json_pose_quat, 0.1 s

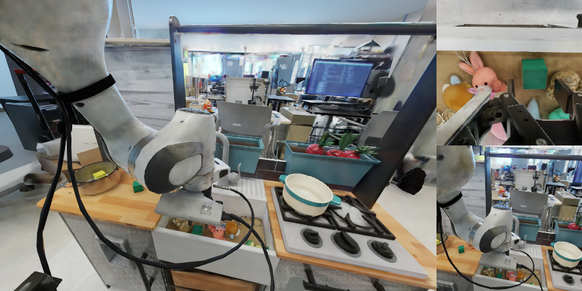R 596 -212 129, 1 -1 -100, -4 100 -1, 45. Camera 328 -305 528, 89 15 -43, 18 -98 5
{"arm": {"position": [0.596, -0.212, 0.129], "rotation": [0.003, -0.022, 1.000, -0.007], "gripper": 0.045}}

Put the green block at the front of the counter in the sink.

{"arm": {"position": [0.591, -0.209, 0.204], "rotation": [-0.002, -0.023, 1.000, -0.001], "gripper": 0.084}}
